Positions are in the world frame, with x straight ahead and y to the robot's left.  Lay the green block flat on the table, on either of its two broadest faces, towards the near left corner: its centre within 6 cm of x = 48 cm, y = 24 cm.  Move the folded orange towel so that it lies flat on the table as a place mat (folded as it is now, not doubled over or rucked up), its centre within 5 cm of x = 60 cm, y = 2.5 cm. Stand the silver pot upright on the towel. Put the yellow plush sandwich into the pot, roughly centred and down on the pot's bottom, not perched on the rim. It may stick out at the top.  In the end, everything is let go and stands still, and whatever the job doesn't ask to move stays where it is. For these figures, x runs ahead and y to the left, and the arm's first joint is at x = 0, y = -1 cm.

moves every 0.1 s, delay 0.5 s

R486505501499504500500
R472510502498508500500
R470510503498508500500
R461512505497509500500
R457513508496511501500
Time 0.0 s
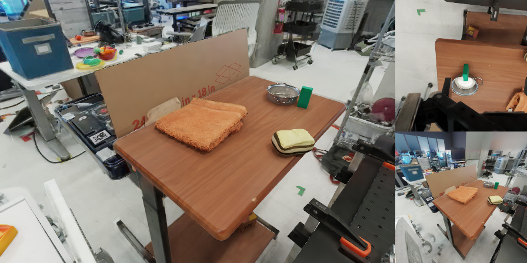C535 R603524368487596524435510425088e661428250

R451513510496513501500
R460510510497510501500
R458511510497510501500
R456512510496511501500
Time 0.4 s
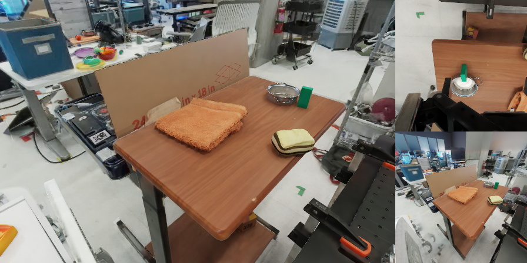C535 R598527367489597523431510428088e659427252

R451513510496513501500
R458511509497510501500
R456513509496511501495
R454514509496512501495
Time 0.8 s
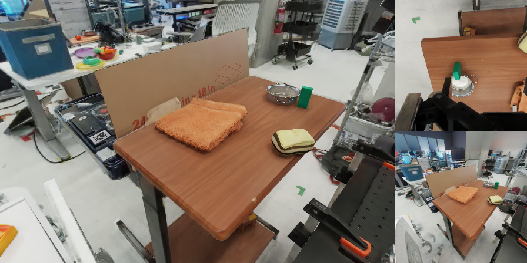C535 R587530367491597522425508435088e652423260

R449514510496513501500
R457511509497511501500
R456513508496511501495
R454513509496512501495
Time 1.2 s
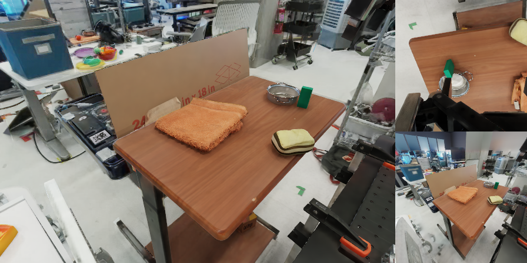C535 R577534368494598520418506443087e644421268

R450514508496513501500
R458512507496511501500
R457513506496511500494
R456513507495512500494
